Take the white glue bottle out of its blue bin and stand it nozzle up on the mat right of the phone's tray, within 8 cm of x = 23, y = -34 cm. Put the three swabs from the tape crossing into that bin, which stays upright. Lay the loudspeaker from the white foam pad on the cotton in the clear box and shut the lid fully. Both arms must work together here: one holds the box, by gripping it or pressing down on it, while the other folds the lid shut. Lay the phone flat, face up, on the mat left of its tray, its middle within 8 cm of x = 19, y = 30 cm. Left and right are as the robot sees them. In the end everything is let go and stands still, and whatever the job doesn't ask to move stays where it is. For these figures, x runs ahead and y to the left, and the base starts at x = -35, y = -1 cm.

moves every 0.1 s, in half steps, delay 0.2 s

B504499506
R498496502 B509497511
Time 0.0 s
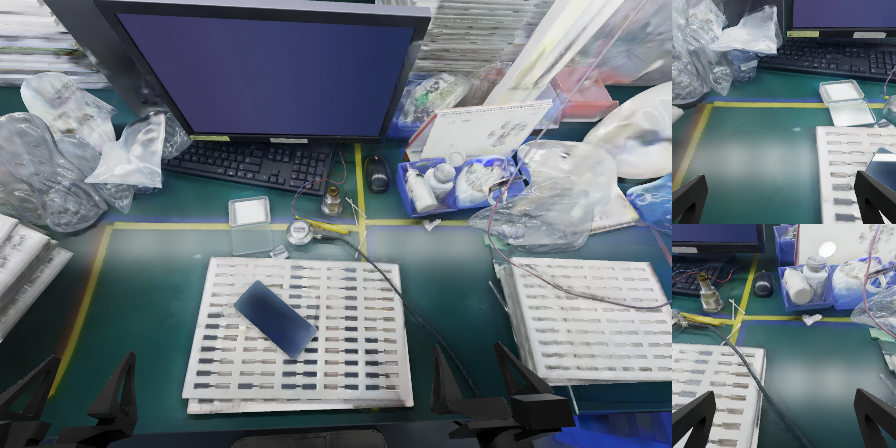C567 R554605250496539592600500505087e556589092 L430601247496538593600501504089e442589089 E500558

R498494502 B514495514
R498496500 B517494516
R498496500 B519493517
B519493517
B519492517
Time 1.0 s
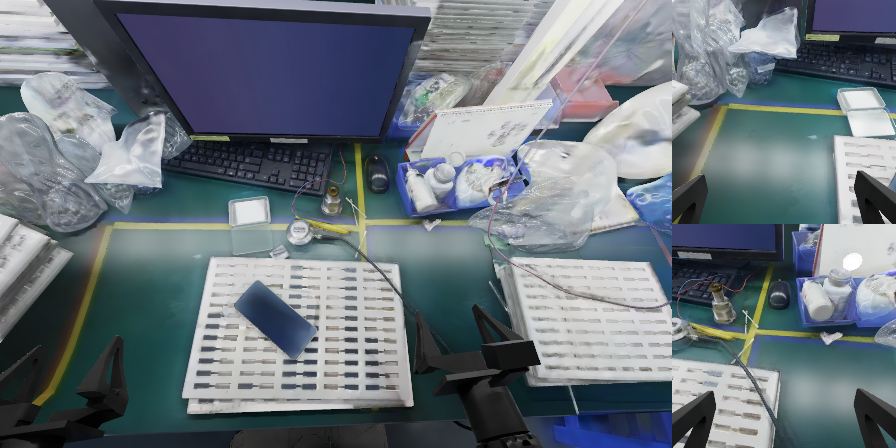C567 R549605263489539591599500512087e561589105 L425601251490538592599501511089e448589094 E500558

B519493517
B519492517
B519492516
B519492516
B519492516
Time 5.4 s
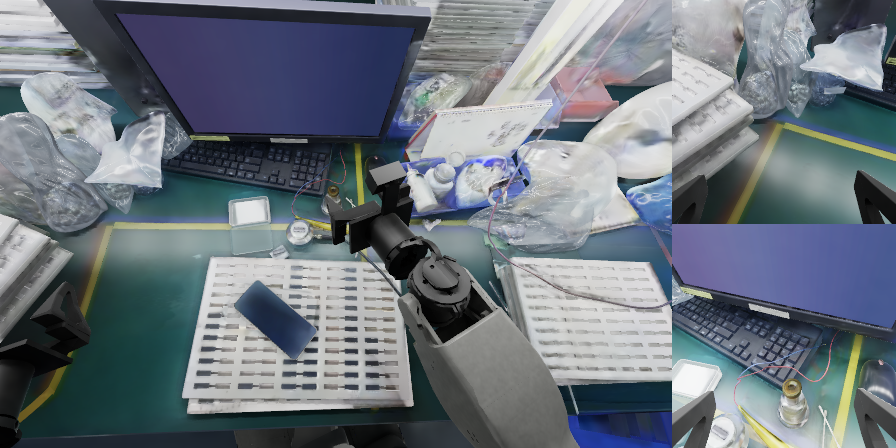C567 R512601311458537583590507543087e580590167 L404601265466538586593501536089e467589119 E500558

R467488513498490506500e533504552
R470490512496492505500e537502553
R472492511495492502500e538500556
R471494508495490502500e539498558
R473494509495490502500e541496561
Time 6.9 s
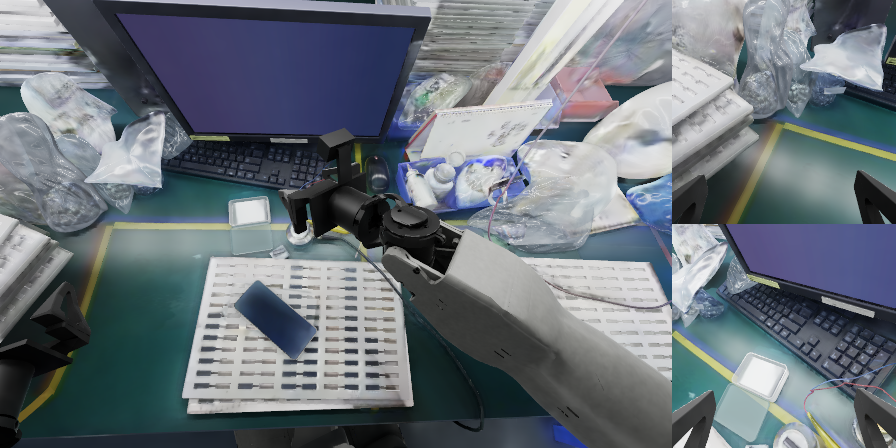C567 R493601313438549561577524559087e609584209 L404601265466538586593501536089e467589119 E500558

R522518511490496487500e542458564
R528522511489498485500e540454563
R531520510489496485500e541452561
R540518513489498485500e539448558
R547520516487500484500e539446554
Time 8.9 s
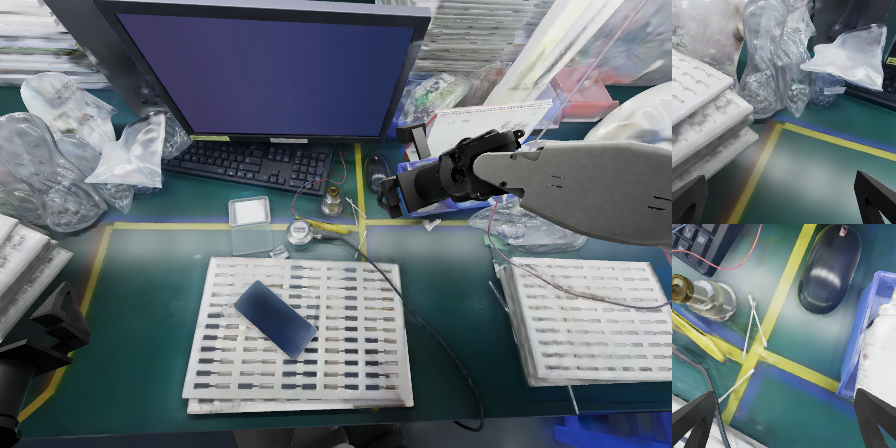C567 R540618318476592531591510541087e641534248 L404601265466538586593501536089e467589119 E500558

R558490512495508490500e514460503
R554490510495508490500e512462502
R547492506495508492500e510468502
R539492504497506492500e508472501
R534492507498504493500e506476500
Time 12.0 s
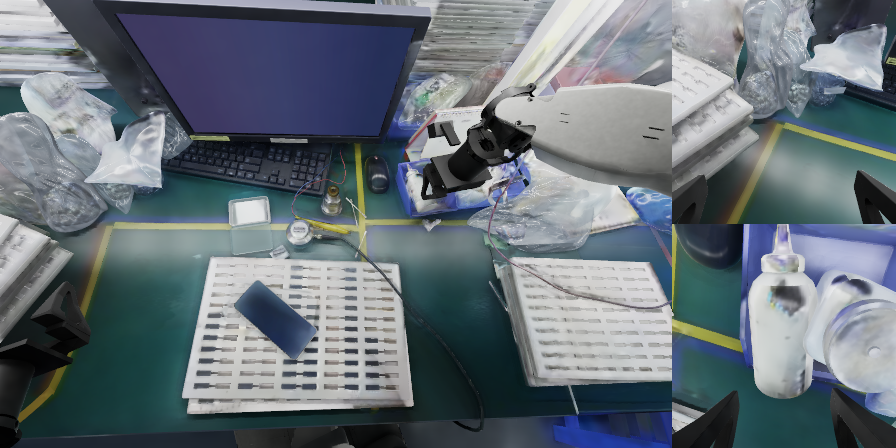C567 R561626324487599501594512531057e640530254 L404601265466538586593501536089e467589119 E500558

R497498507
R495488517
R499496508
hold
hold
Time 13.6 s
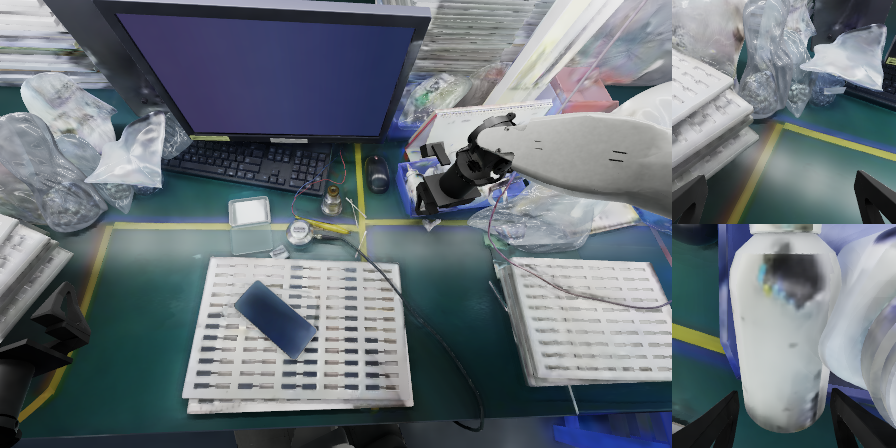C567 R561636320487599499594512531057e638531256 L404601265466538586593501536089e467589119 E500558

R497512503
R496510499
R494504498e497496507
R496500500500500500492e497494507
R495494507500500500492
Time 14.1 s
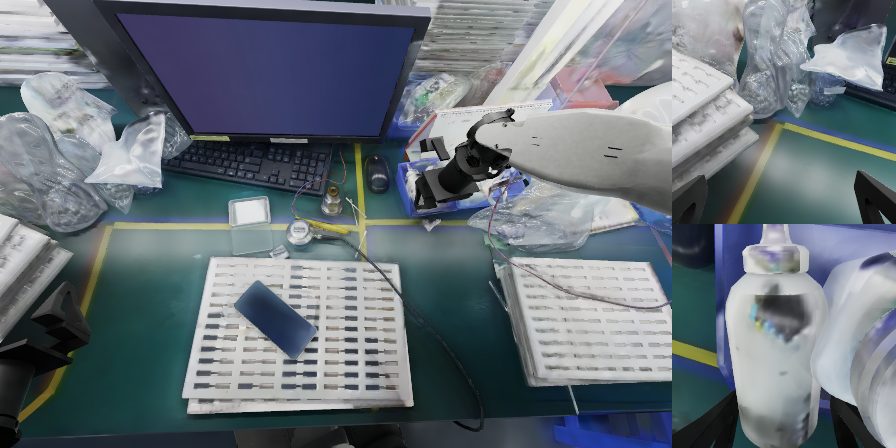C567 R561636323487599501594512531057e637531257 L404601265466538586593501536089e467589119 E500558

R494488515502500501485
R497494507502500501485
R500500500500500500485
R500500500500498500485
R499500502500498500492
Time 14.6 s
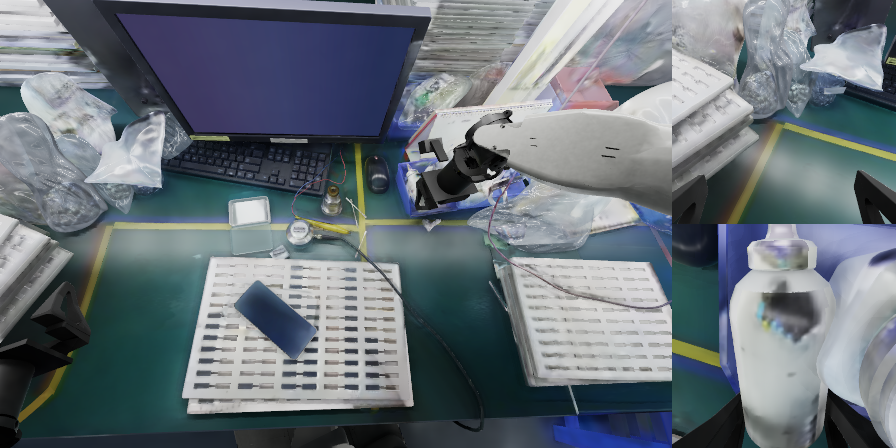C567 R560637323487599500594512531047e637531258 L404601265466538586593501536089e467589119 E500558

R499500502500500500492
R502498501500500500492
R500500500
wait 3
R501494492
R502488484
R506482464
R512478447
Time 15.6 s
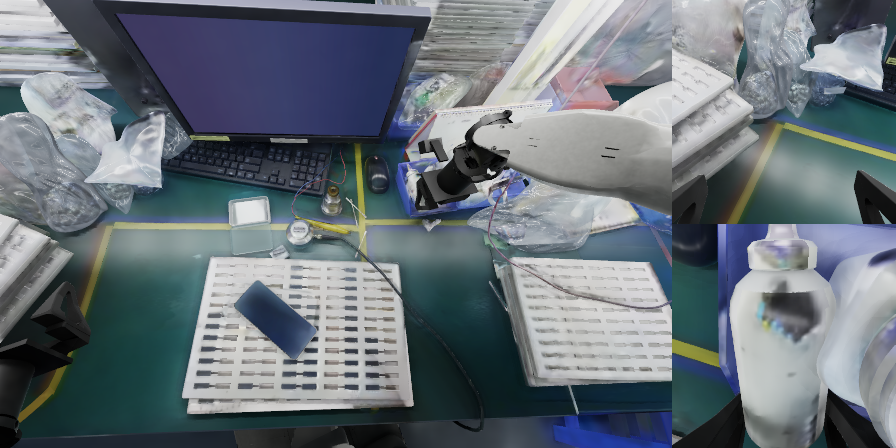C567 R560637322487599501594512531046e637530257 L404601265466538586593501536089e467589119 E500558

R520480437506500500490
R524484434514502501490
R523494442525502501490
R518502453533500504490
R514506458535500505490
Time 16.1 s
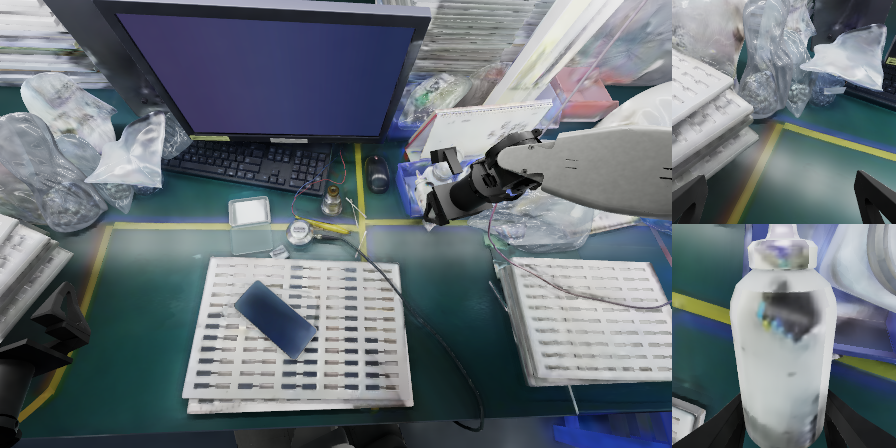C567 R563631312486598510594510532046e644521252 L404601265466538586593501536089e467589119 E500558

R513504456535502505490
R512504458535502505490
R512504458535500505490
R513506460535502505490
R512508459536502507490
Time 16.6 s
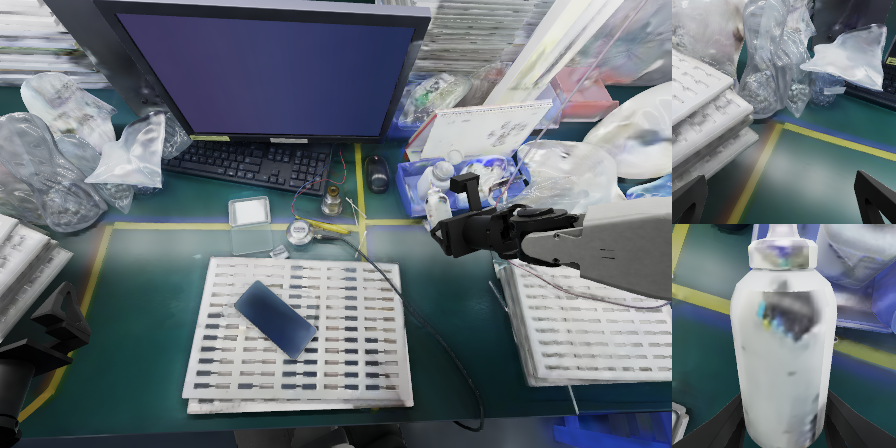C567 R565631305481588543594504533046e650513245 L404601265466538586593501536089e467589119 E500558

R508516462535500509490
R507526466532500510490
R503534469534500513490
R502536473532500512490
R501528477517500507490
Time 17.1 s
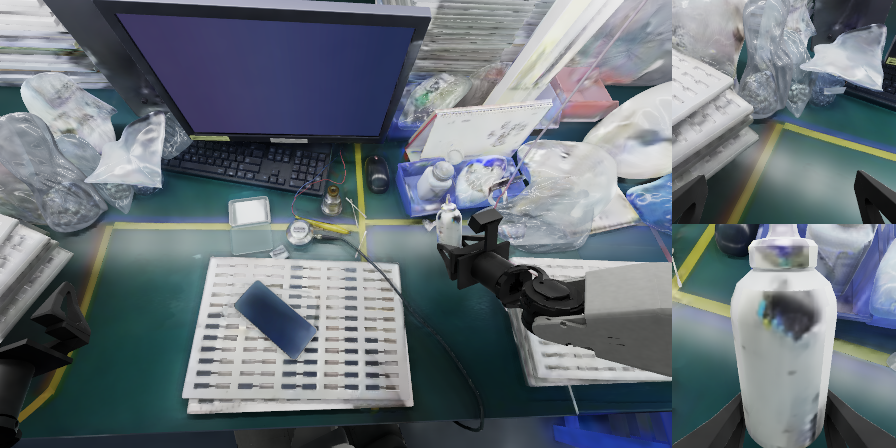C567 R568633299476567570594499533046e651515241 L404601265466538586593501536089e467589119 E500558

R499522480512502507490
R497512490518500509490
R502516490519500507490
R503522482513500505490
R500516483505500504490
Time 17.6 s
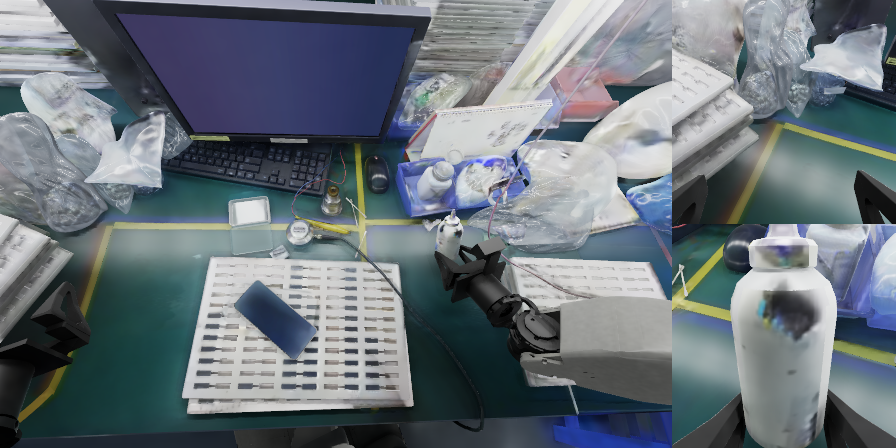C567 R569637296472549582594499533046e649524240 L404601265466538586593501536089e467589119 E500558

R499512487507500505490
R499508491513500505490
R504514489515502506490
R500514485507500505490
R497510486
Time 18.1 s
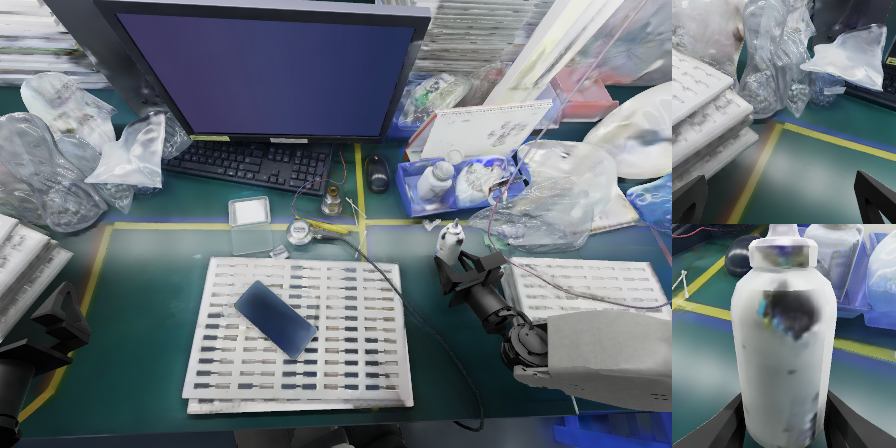C567 R569640295470539587594499533046e647529239 L404601265466538586593501536089e467589119 E500558

R497502492
hold
hold
hold
hold
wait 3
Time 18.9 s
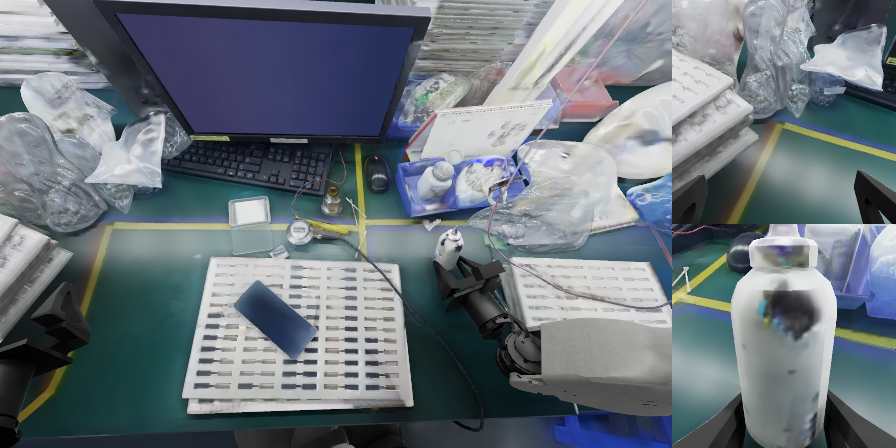C567 R569642293470538588594500533046e646532238 L404601265466538586593501536089e467589119 E500558

hold
R501508498500500500509
R501516496
R502518494
R502518490
R501514486
R501512486e504510480
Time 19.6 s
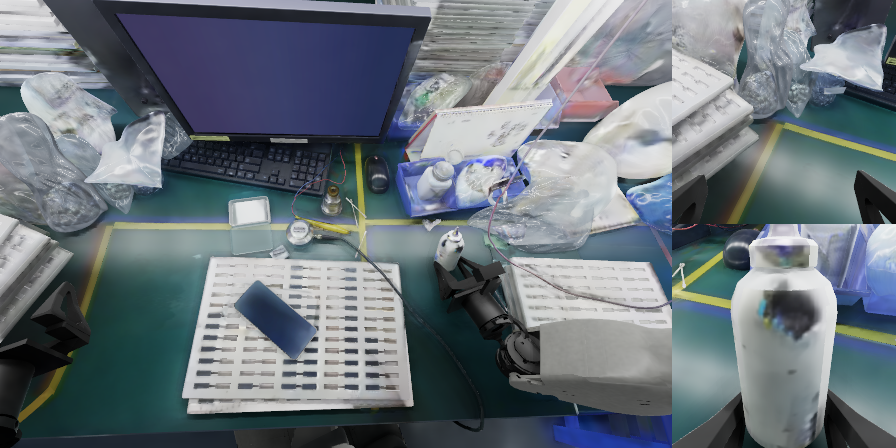C567 R570644293470537588595499532047e646533238 L404601265466538586593501536089e467589119 E500558

R504514484e504510478
R507518477
R510522469495500496500
R507518477
R504516484
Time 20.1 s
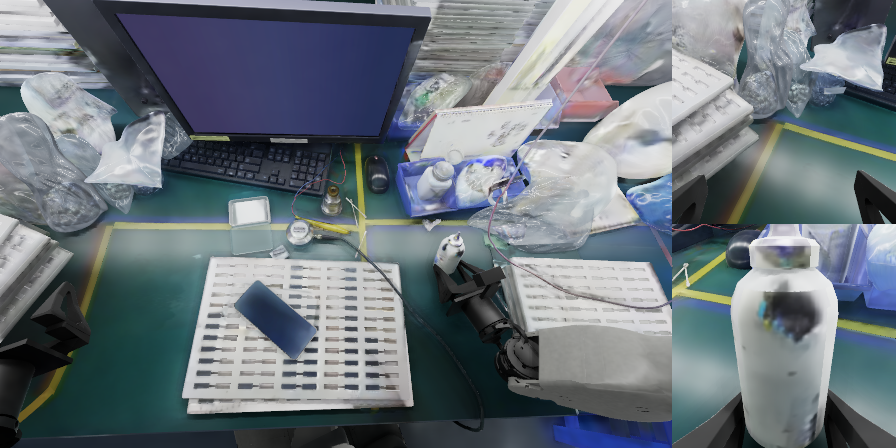C567 R570644291469536588594500533047e646535235 L404601265466538586593501536089e467589119 E500558

R504516484e501508487
R504516484e501506487
R505518481494500498500
R506516485
R505516487
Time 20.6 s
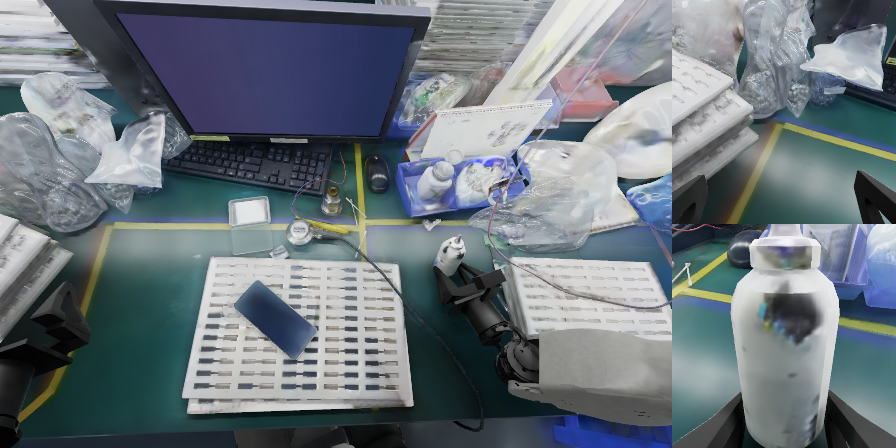C567 R570645291469535589595500533047e647536234 L404601265466538586593501536089e467589119 E500558

R504514489
R504514489
R504514491
R504512491
R504512491
R504512491
R504512491
R504512491
R504512491497500497509
R504512491
R504512491
R504512491
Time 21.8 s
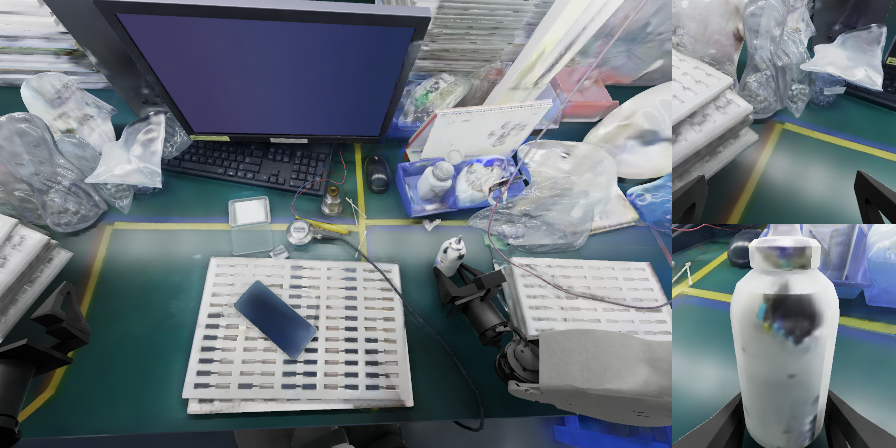C567 R570645290469535589595501533047e647536234 L404601265466538586593501536089e467589119 E500558

R505510493
R504506495
hold
hold
hold
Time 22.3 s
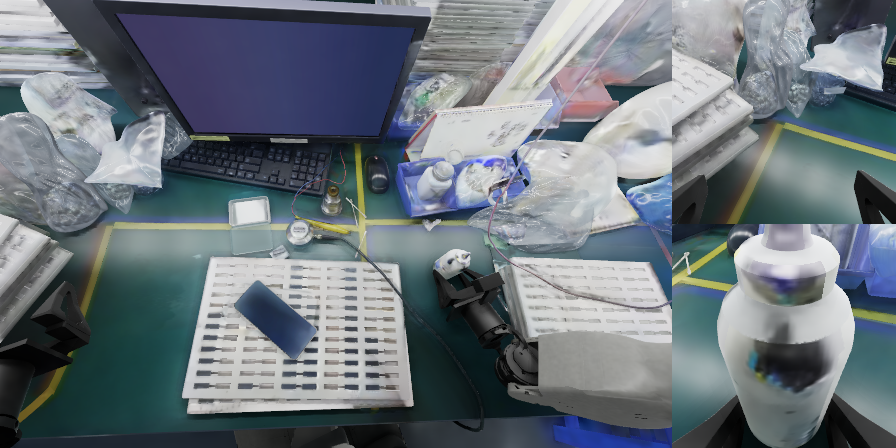C567 R570647289470537588595500533048e647536233 L404601265466538586593501536089e467589119 E500558

hold
hold
R500496500500500500523
R500492500500500500523
R496494499499498502516
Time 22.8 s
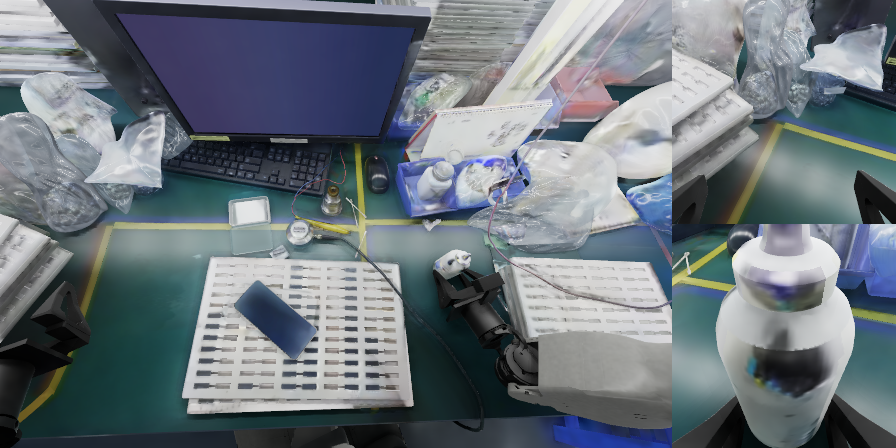C567 R571647289470537588595500532051e647536233 L404601265466538586593501536089e467589119 E500558

R491496501499498502505
R497484480
R505474459
R507464449
R513456462501498503500e520462482
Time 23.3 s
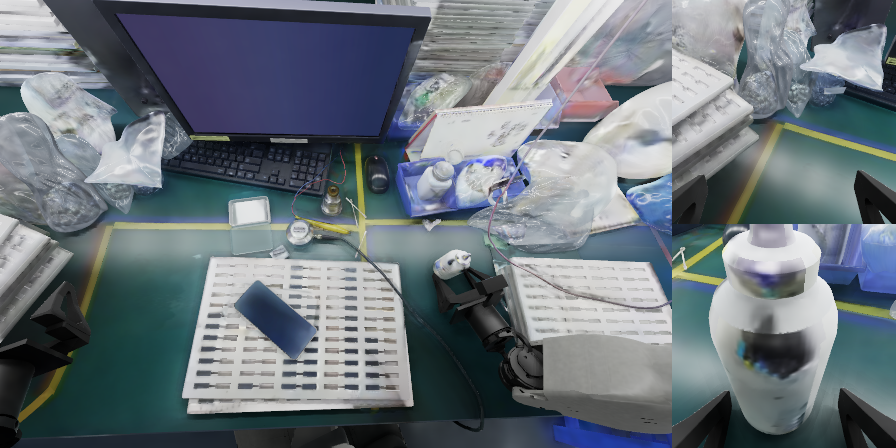C567 R572646285471539587595499532067e648534233 L404601265466538586593501536089e467589119 E500558

R496440477494488498500e525436497
R484426475485478494500e525408512
R481418471480472492500
R482414485480474490500
R471420508485472490492
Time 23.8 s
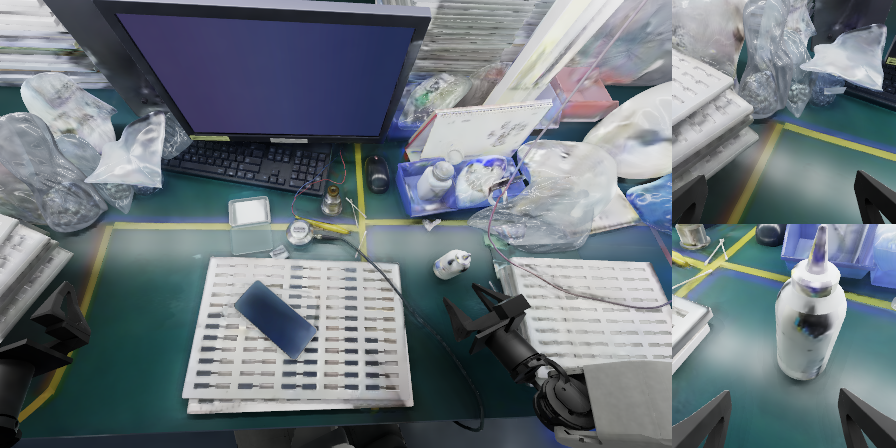C567 R572636273464549579591500542067e652521232 L404601265466538586593501536089e467589119 E500558

R459426523487468489492
R453444544494466489485
R449458553495466490485
R447466554495466492485
R446466556497466490487
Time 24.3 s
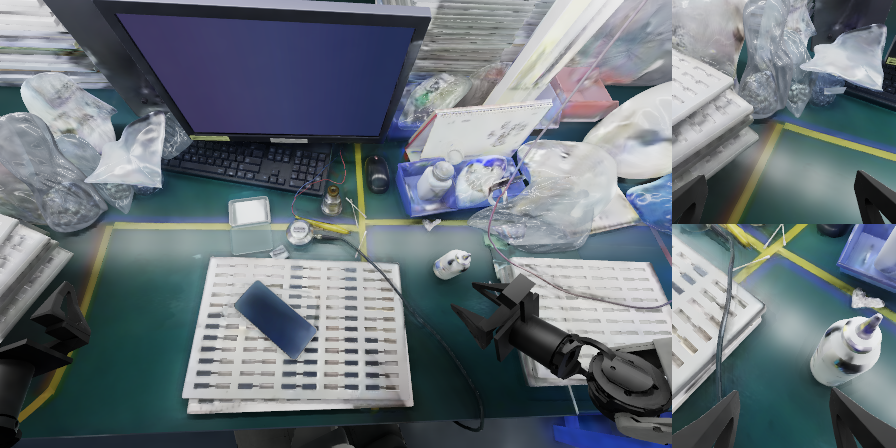C567 R566624271452567557575498566053e654499239 L404601265466538586593501536089e467589119 E500558

R446464556497466490491
R445466554495466490500
R444466555497466490500
R444466555497466490500
R444470551498466493500
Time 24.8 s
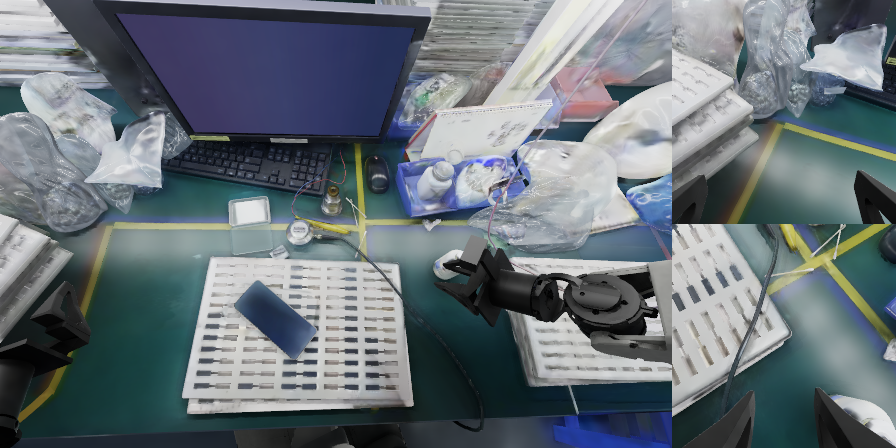C567 R556622279448578535554498584037e653497241 L404601265466538586593501536089e467589119 E500558

R448474551500464494500
R453478548505464493500
R458482548510464495500
R464488542511462498500
R470492538513462499500
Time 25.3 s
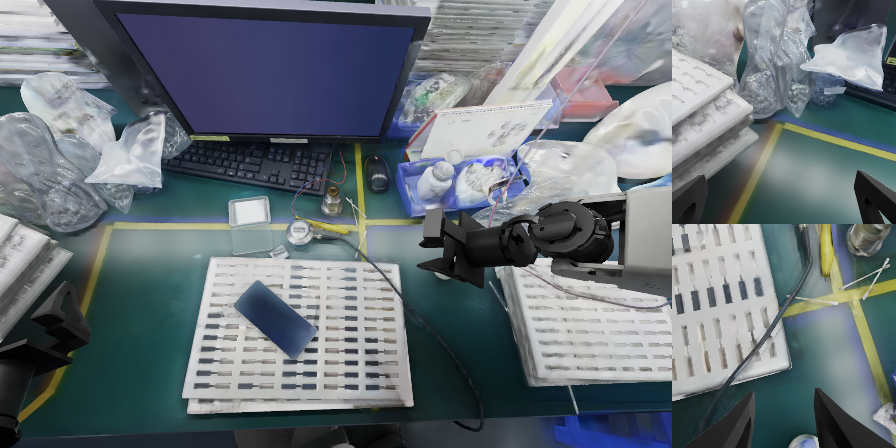C567 R546618288449586511520499598037e652506243 L404601265466538586593501536089e467589119 E500558

R472492538516464498500
R470490538515464500500
R469488540515462500500
R471488540515462500500
R469488540514462501500
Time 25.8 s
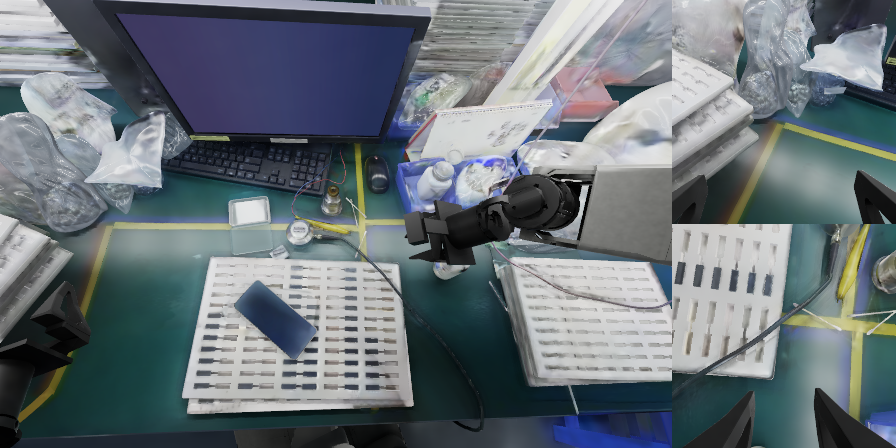C567 R543621292453588501487492599037e649516245 L404601265466538586593501536089e467589119 E500558

R468490537514462501500
R470492538515462500500
R469490535515460500500
R471490536515460500500
R470488538515460500500
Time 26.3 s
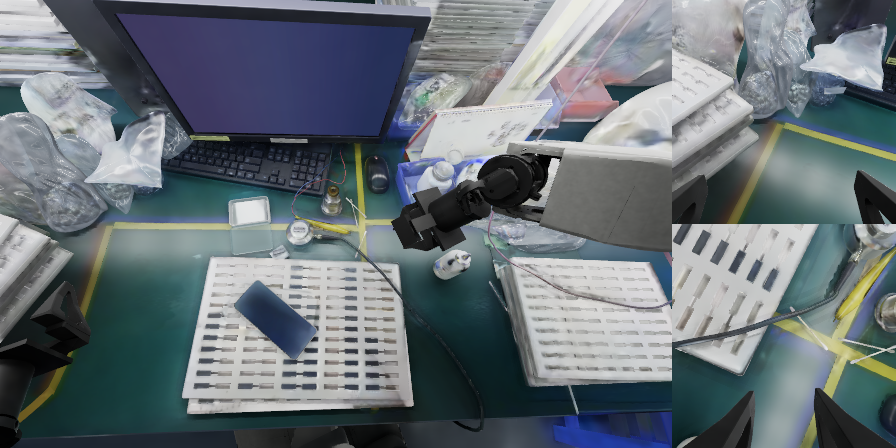C567 R540622297458590494458486590037e645525248 L404601265466538586593501536089e467589119 E500558

R473490537513460499500
R473490537513460499500
R473490537513460499500
R473490537513460499500
R473490537515460500500
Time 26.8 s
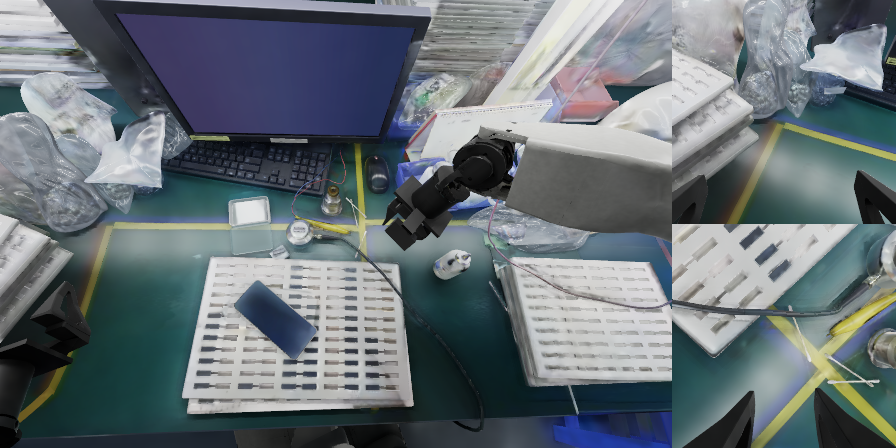C567 R536625302466593488427482566037e639534252 L404601265466538586593501536089e467589119 E500558

R474490535516460498500
R477490532512464496500
R477488532511470498500
R478486530511474500500
R481488527509474499500
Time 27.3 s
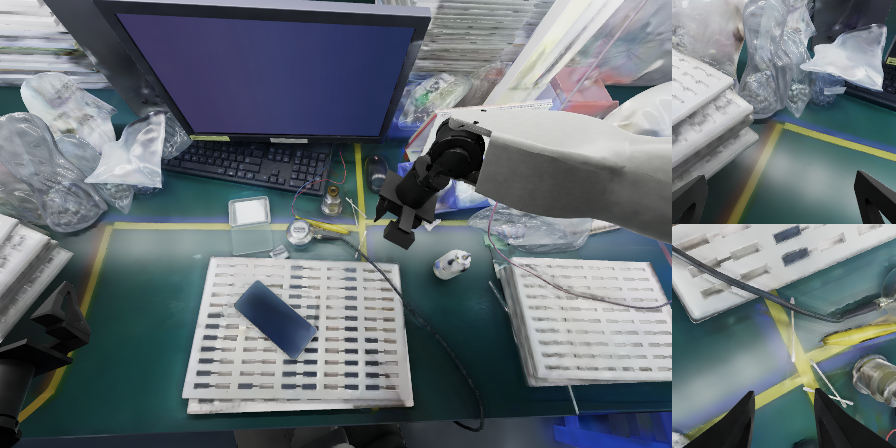C567 R533627306474596486409482538037e632540257 L404601265466538586593501536089e467589119 E500558

R485490526509474499500
R483488528509474499500
R486486525509480499500
R488484521506490502500
R492484516504496501500
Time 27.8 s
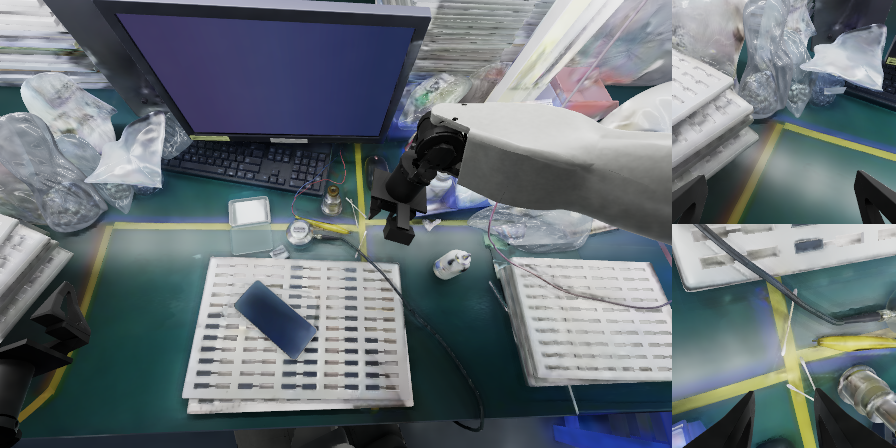C567 R531628309480597485404483520037e628543260 L404601265466538586593501536089e467589119 E500558

R495486513
R495484513504496501500
R492484514504496501500
R496488511
R497492507
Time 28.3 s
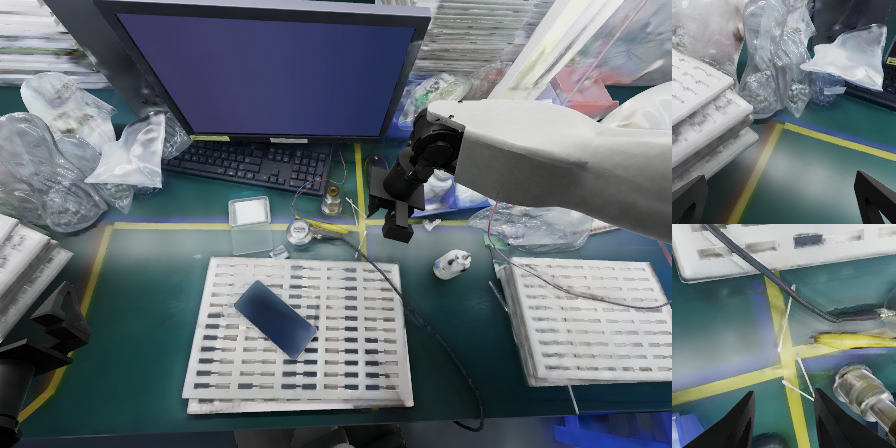C567 R530628310480597486403483517037e627544261 L404601265466538586593501536089e467589119 E500558

R499496502
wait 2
R494502509505484498500
R491506518508468495500
R480506518508464495500
R480508518508464495500
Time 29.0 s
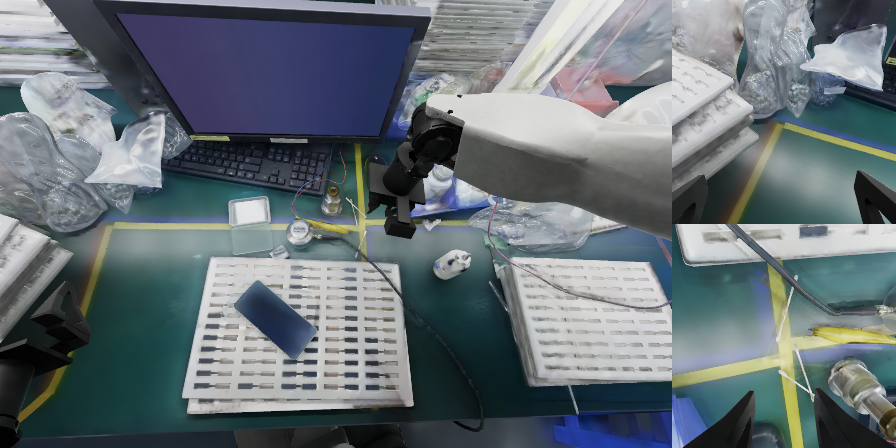C567 R530627313483598488402484507037e626544262 L404601265466538586593501536089e467589119 E500558

R482508519508464495500
R484510519508464495500
R484508519510464495500
R483508517508464495500e478490528
R483510517508464495500e478482534
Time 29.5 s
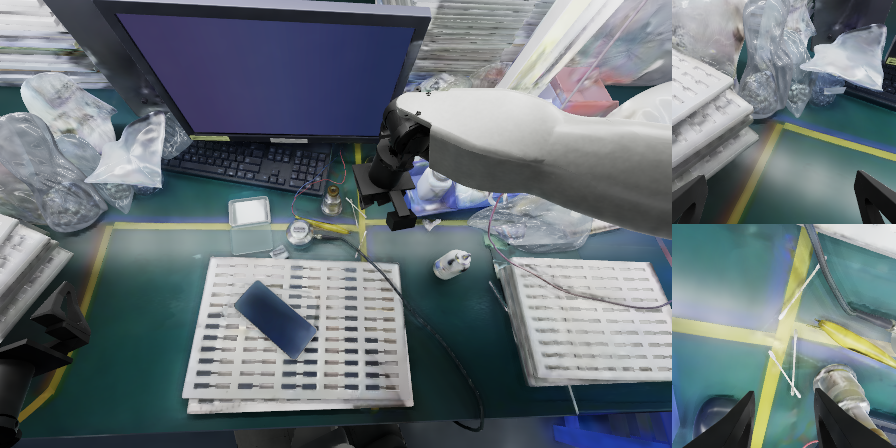C567 R526629318492599492404490472037e620547266 L404601265466538586593501536089e467589119 E500558

R483504528510462495500
R482504534510468495500
R485516526508474497500e475454553
R493516519506482496500e481456544
R495516519505490498500e482468534
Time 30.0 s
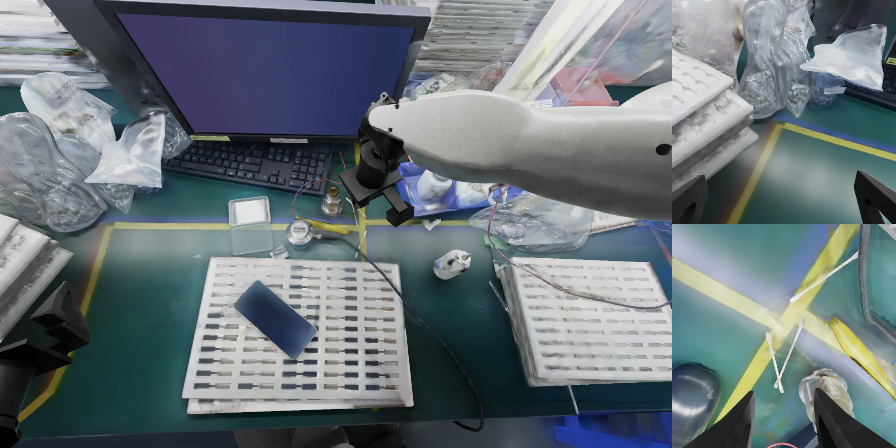C567 R523633321498600497416497445037e615543273 L404601265466538586593501536089e467589119 E500558

R492512520506496502500
R493510517
R497514503e490486515
R500522496e489484517
R497514503
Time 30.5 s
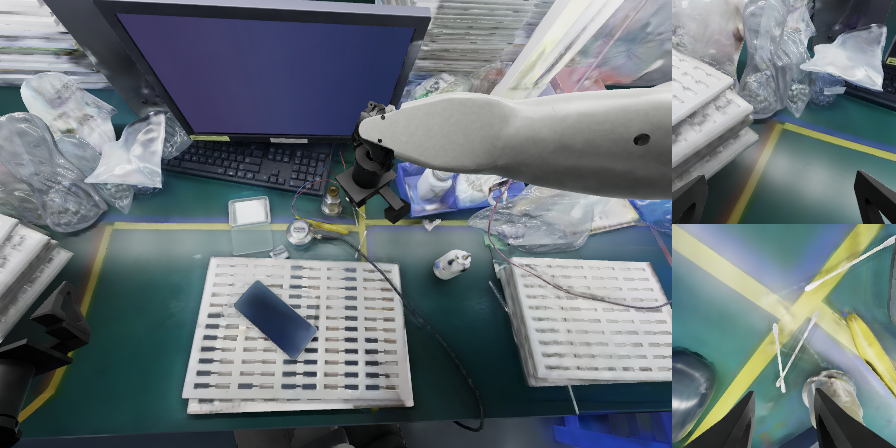C567 R523637323499600500420499439037e612538279 L404601265466538586593501536089e467589119 E500558

R490502515
R495508507
R499510497
R499508497
R500506496
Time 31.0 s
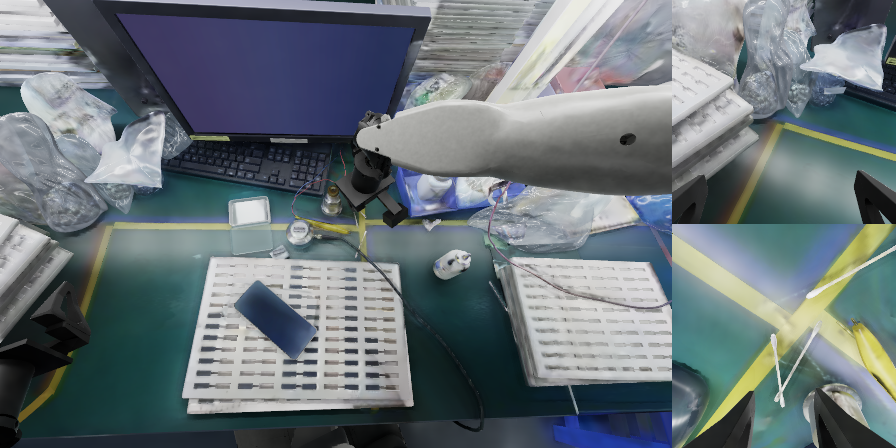C567 R522640323499600500421499439037e610537281 L404601265466538586593501536089e467589119 E500558

R501506496
R501506496
R501506496
R501504496
R499502497
R501502498
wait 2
R501510496
R503520493501498498500
R505518493
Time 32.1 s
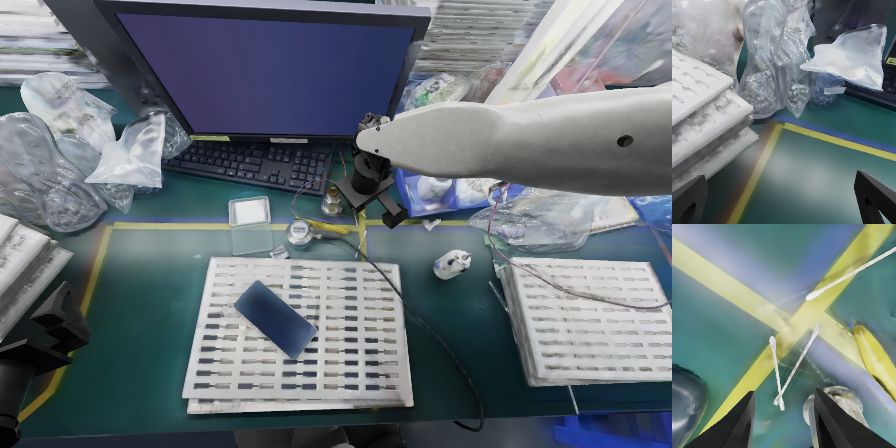C567 R522641323499600500420499440037e610537281 L404601265466538586593501536089e467589119 E500558

R501516492
R499512497
R502510501
R500510500
R501512498
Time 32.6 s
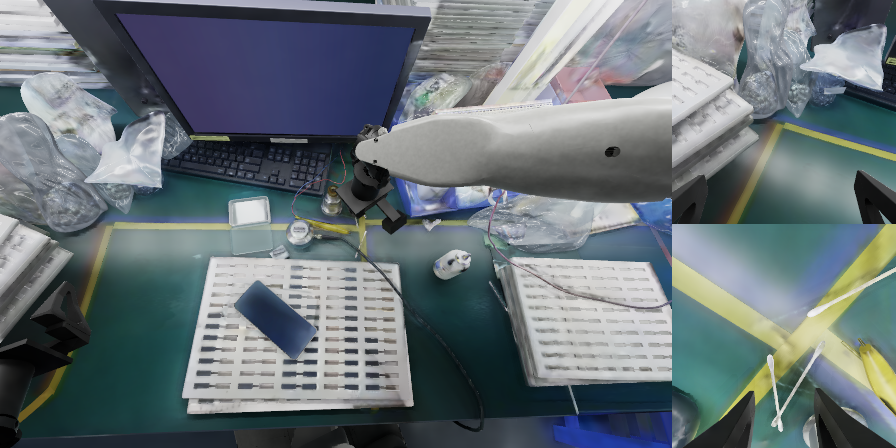C567 R523645322500600500421500439037e610539280 L404601265466538586593501536089e467589119 E500558

R500510500
R498510499
R499512502
R500508500
R501504498
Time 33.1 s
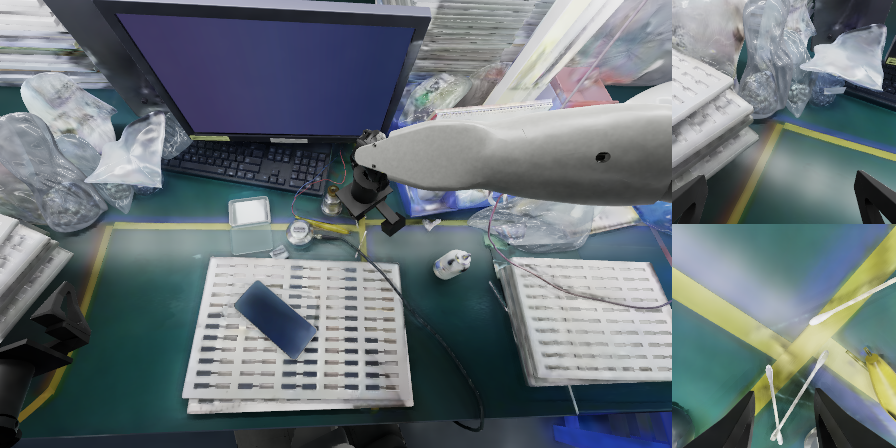C567 R523647322500600500421500439037e609540280 L404601265466538586593501536089e467589119 E500558

hold
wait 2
R499500502500500500495
R499500502500500500495
R499500502500498500490
R500498500500498500490
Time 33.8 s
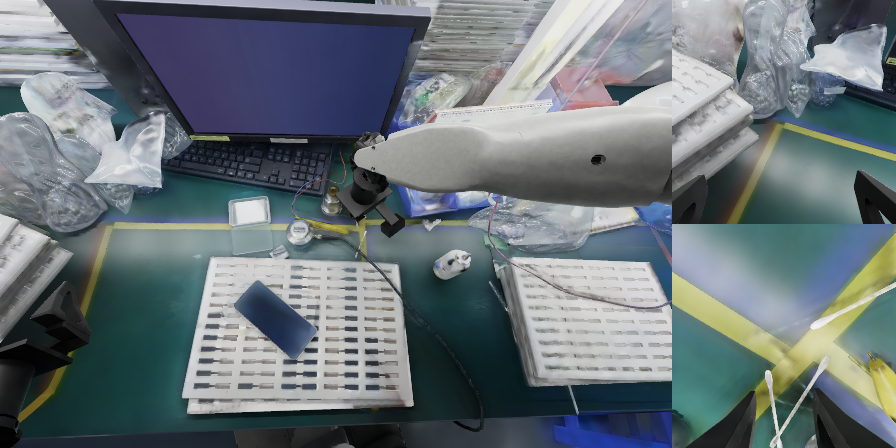C567 R523648322500600500421500439035e609540280 L404601265466538586593501536089e467589119 E500558

R500498500500500500490
R500500500500500500490
R500500500498500499490
R500500500500500500491
R500500500500500500492
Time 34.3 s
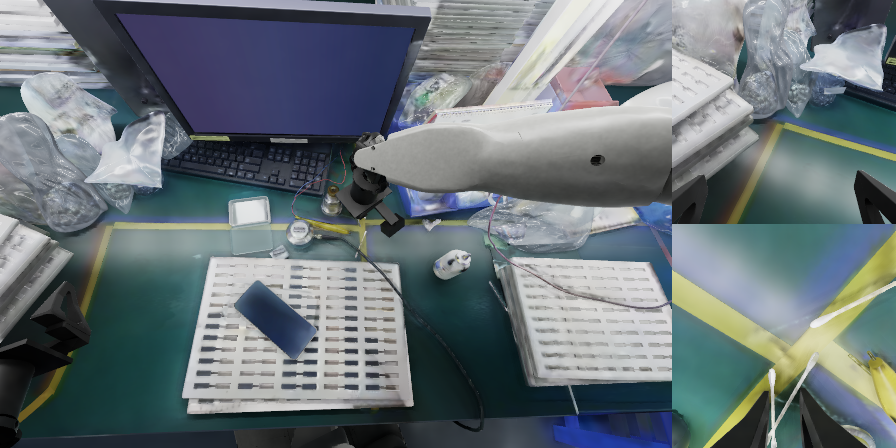C567 R523648322499600500421500439018e608540280 L404601265466538586593501536089e467589119 E500558

R500500500500500500494
R500500500500500500495
R500500500500500500495
hold
hold
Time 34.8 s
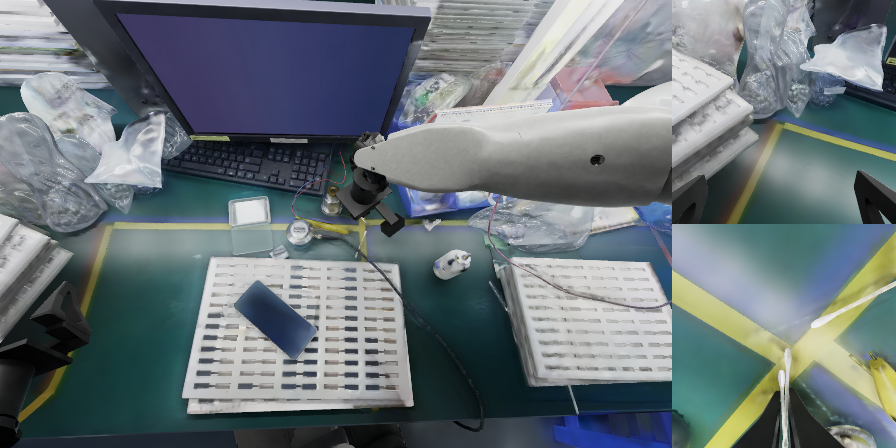C567 R523648322500600500421500439005e609540280 L404601265466538586593501536089e467589119 E500558

R500500500500500500505
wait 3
R500478500
R500456500
R507444503499502502500
R521438519502508501500
R550440526503518499500
R571444528500524500500
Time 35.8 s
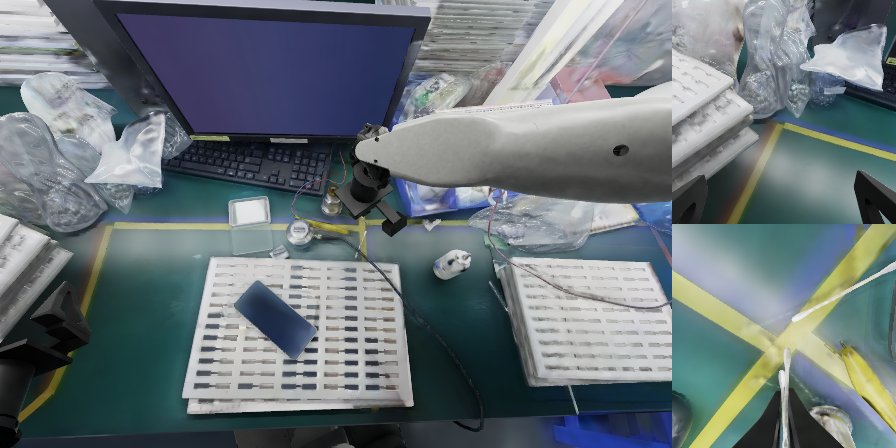C567 R522643320499600499421498439005e610538280 L404601265466538586593501536089e467589119 E500558

R581454529502526501500
R576460530503526499500
R563468525503524499500
R561474524502524501500
R558482523502526501500
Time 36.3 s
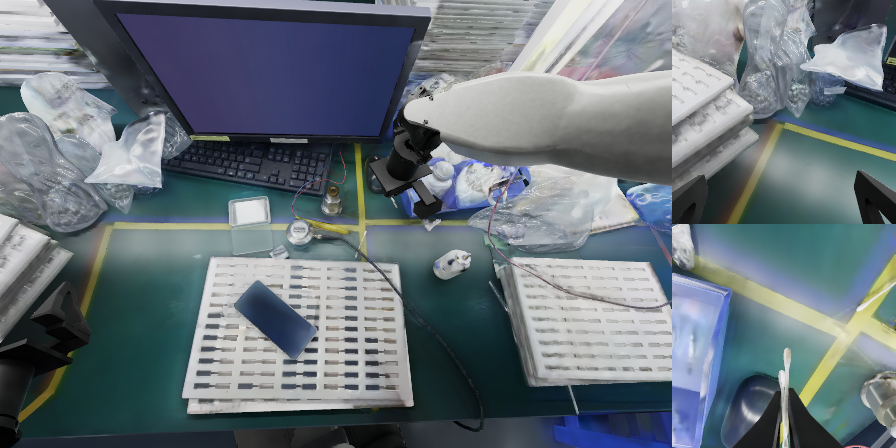C567 R540630326500600499410500457005e623529275 L404601265466538586593501536089e467589119 E500558

R552486520500522500500
R547492518501518498500
R538498517503516499500
R531498514502514501500
R522498511500510500500
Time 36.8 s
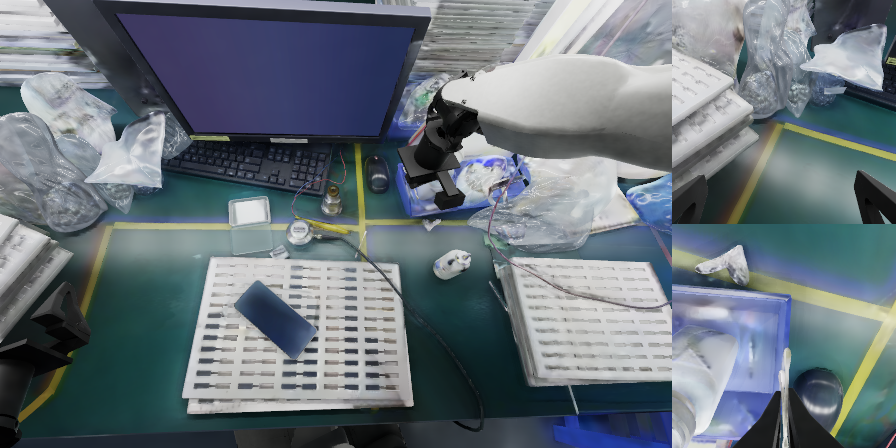C567 R551627330500600499404500473005e629525271 L404601265466538586593501536089e467589119 E500558

R514506508500506500500
R507514503
R504516500
R503516499
R502516501
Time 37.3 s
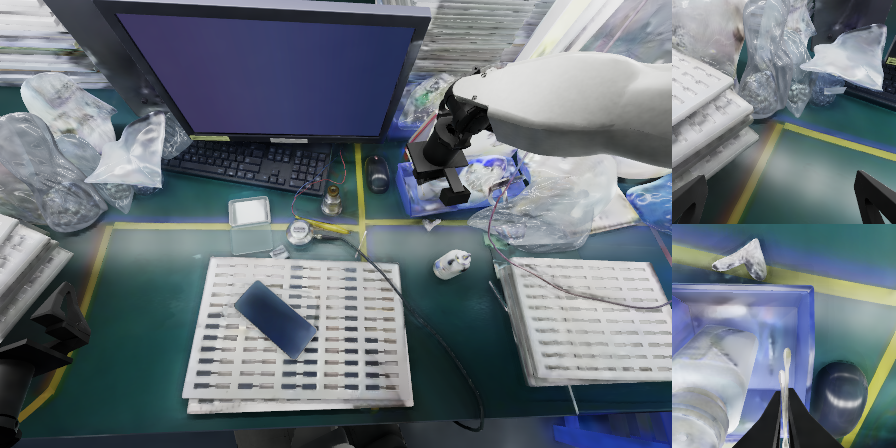C567 R555628332499600500402499479005e630524270 L404601265466538586593501536089e467589119 E500558

R500516500
R500510500
R501506498
hold
hold
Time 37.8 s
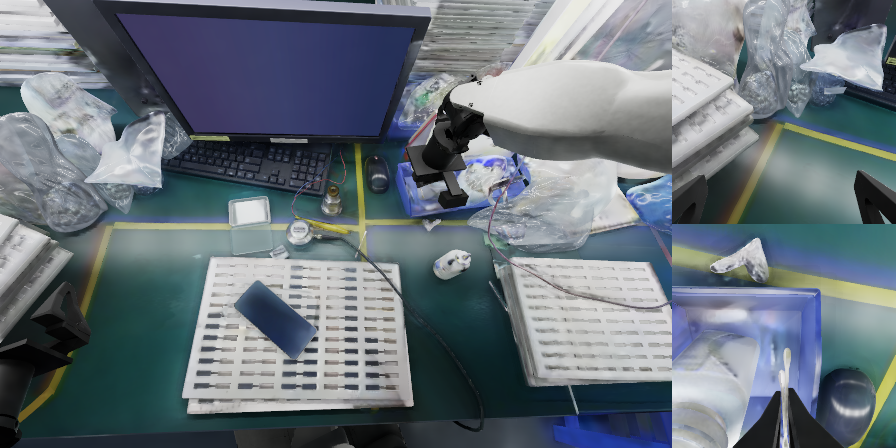C567 R556631332500600500402499479005e629525270 L404601265466538586593501536089e467589119 E500558

R501512496500502500500
R506522491
R506520491
R503520493
R500518500
R497518501
